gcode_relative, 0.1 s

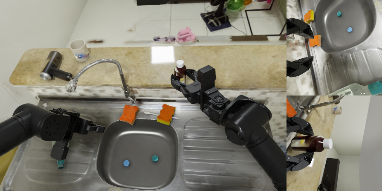R 701 0 403, 84 49 -24, 50 -87 1, 47. L 527 344 263, 45 -16 -88, 35 94 1, 55. Camera 97 10 1067, 59 15 -80, 10 -99 -11

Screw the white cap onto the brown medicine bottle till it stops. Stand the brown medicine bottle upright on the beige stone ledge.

T1 G91 G1 X0.0 Y0.0 Z0.0 A0.0 B0.0 C0.0 S4.1
T2 G91 G1 X-4.4 Y52.8 Z-16.3 A0.2 B-0.5 C9.8 S55.1
